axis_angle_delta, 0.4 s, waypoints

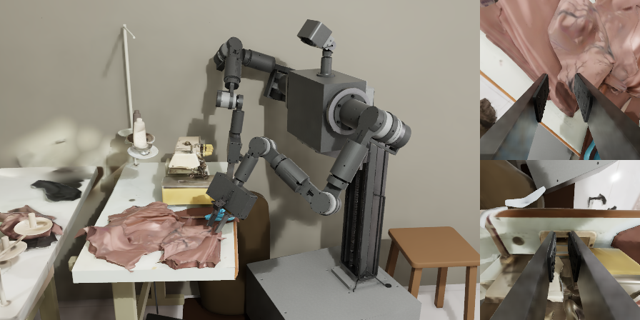R 329 -149 81, 13 -4 -99, 31 95 0, 13. L 514 234 66, 49 -3 -87, 44 -86 27, 30. Camera 950 1679 845, -32 -88 -34, -94 34 0

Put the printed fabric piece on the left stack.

right position: 0.3 0.0 0.0; rotation: -0.19 -0.64 -0.75 0.1; gripper: 1.2
left position: -2.0 1.7 6.6; rotation: -0.14 -0.84 -0.52 0.5; gripper: 3.0
